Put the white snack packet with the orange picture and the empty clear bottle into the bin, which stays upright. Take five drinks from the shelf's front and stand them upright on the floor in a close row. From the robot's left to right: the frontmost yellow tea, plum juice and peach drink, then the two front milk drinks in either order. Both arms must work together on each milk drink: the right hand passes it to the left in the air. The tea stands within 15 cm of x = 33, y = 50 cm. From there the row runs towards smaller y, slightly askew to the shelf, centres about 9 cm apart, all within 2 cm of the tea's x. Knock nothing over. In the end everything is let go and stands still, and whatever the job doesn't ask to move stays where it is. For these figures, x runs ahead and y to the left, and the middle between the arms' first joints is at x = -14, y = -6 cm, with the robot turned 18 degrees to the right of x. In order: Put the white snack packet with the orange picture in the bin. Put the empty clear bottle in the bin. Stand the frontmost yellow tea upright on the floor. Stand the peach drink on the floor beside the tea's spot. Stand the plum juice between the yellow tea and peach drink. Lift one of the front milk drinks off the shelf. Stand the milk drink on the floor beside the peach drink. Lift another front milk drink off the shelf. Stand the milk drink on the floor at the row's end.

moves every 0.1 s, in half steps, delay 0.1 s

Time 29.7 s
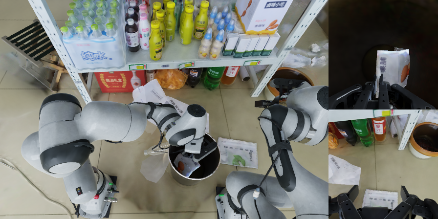C558 R619688372506587550600499491089e585648224 L539745332508598484418498443009e434621308

L493508508510500501491
L494502506510498501491
L494502506510498501491
L494502506510498501491
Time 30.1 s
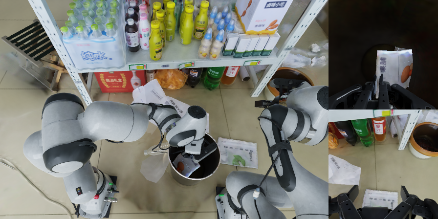C558 R619688372506587550600499491089e585648224 L539746332508599485418498443009e435622309

L494502502506500500491
L492502501
L492500501
L494498502
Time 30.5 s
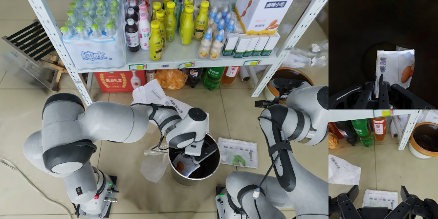C558 R619688372506587550600499491089e585648224 L539747332508599488418499443009e435622308

L494496502
L496494502
L496494502
L496494502
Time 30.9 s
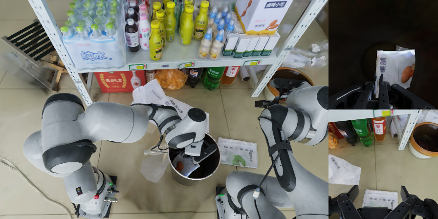C558 R619688372506587550600499491089e585648224 L538747332508599488418500443009e435622308

L496496502
hold
hold
hold
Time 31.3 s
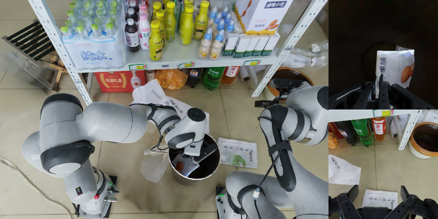C558 R619688372506587550600499491089e585648224 L538747332508599489418500443009e434621308

hold
hold
hold
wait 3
R500500500500500500468 L500500498500500500540
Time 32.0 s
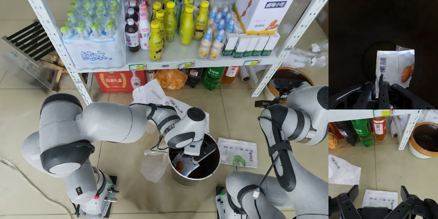C558 R619688372506587550600499491089e585648224 L538747333508599489418500443009e434621308

R500500500500500500468 L500500498500500500540
R500500500500500500471 L502500498500500500540
R500500500500500500488 L500498498500500500540
L500486500500500500532
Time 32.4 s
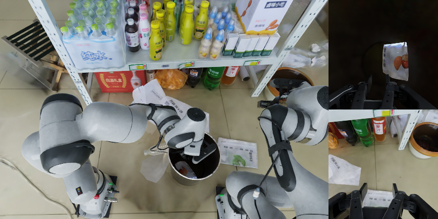C558 R619688372506587550600499491058e585648224 L538747332508599489418500443040e434621308

L500472500500500500519
L502440500500500500506
L504410500
L504372502
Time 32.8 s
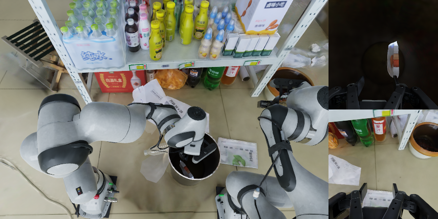C558 R619688372506587550600499491058e585648224 L537743332507599488418499443066e432621307

L504346502
R486500503500494500500 L497330508500496496500
R472502504500490500500 L491324515500494496500
R439504510498478500500 L463352541495482492500
